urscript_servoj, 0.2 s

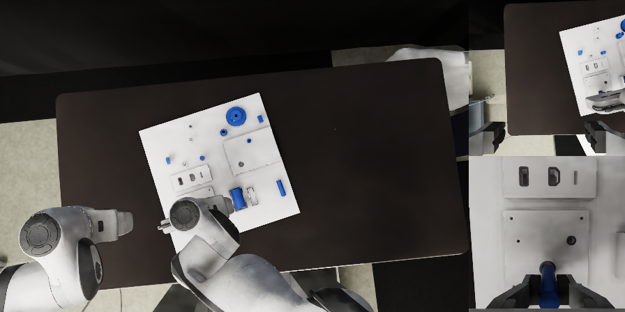R joints 49 27 -2 -129 4 153 76, 363 123 51, -5 -4 -100, 21 -98 3, 15. L joints 5 -25 9 -151 6 128 57, 380 350 292, 2 2 -100, -3 -100 -2, 78. Camera 402 23 1285, 10 -1 -99, -10 -99 0
servoj([0.8466, 0.4774, -0.0418, -2.2570, 0.0682, 2.6652, 1.3185]) # right
rq_move(204) # right
servoj([0.0883, -0.4281, 0.1657, -2.6412, 0.1008, 2.2317, 0.9918]) # left
rq_move(0) # left

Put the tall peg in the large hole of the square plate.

servoj([0.8442, 0.4843, -0.0395, -2.2506, 0.0715, 2.6650, 1.3165]) # right
rq_move(225) # right
